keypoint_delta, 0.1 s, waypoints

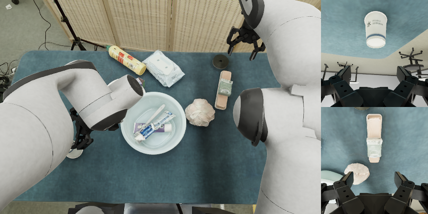R 319 647 484, -13 88 -45, 96 0 -27, 75. L -308 684 177, -75 61 -26, 33 0 -95, 85. Camera 860, 1 93 38, 100 -1 0

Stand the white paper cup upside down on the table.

R500499500495501502504500499 L500500501500502501501501501
